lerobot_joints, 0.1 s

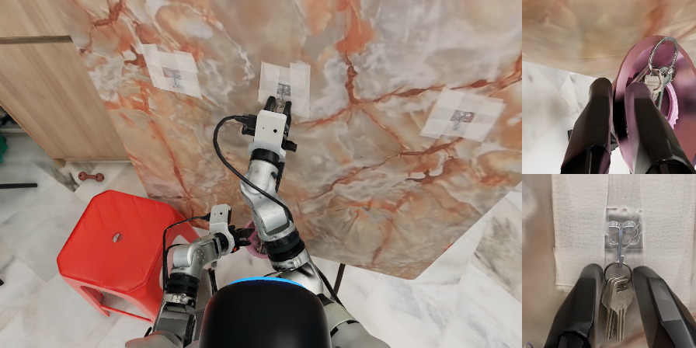R joints -63 17 6 14 -6 35 -40, 452 -13 454, 97 -19 12, -20 -98 1, 19. L joints -24 4 1 21 -33 51 -7, 344 53 95, 57 -49 -66, -9 -84 54, 8. Camera 1 -4 934, 53 3 -85, 5 -100 -1
{"right_j1.pos": -63.4, "right_j2.pos": 16.7, "right_j3.pos": 6.3, "right_j4.pos": 14.1, "right_j5.pos": -6.1, "right_j6.pos": 35.0, "right_j7.pos": -40.0, "right_grip.pos": 27, "left_j1.pos": -23.6, "left_j2.pos": 3.8, "left_j3.pos": 1.0, "left_j4.pos": 21.0, "left_j5.pos": -32.9, "left_j6.pos": 51.3, "left_j7.pos": -7.0, "left_grip.pos": 11}

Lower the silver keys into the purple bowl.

{"right_j1.pos": -63.4, "right_j2.pos": 16.7, "right_j3.pos": 6.3, "right_j4.pos": 13.9, "right_j5.pos": -5.9, "right_j6.pos": 35.1, "right_j7.pos": -40.0, "right_grip.pos": 0, "left_j1.pos": -23.6, "left_j2.pos": 3.8, "left_j3.pos": 1.0, "left_j4.pos": 21.0, "left_j5.pos": -32.9, "left_j6.pos": 51.3, "left_j7.pos": -7.0, "left_grip.pos": 0}
